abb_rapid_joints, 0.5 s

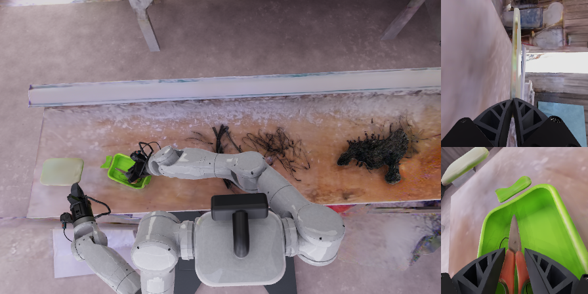R joints -35 -115 -12 -45 99 21 -4, 278 421 37, 2 79 -61, 77 -40 -50, 23. L joints 132 -82 -144 -100 -123 26 2, 225 609 96, 88 41 -25, 22 10 97, 8. Camera -10 32 1239, 31 0 -95, -4 -100 -2
T_ROB_R: MoveAbsJ [-35.1,-115.3,-12.4,-44.5,99.1,20.7,-4.0], vmax, fine, tool0;
T_ROB_R: g_MoveTo 23.4;
T_ROB_L: MoveAbsJ [131.9,-82.2,-143.7,-99.9,-123.1,25.7,2.3], vmax, fine, tool0;
T_ROB_L: g_MoveTo 7.5;

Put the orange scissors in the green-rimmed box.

T_ROB_R: MoveAbsJ [-36.7,-115.5,-10.3,-43.8,96.2,22.1,-4.1], vmax, fine, tool0;
T_ROB_R: g_MoveTo 38.4;
T_ROB_L: g_MoveTo 0.0;
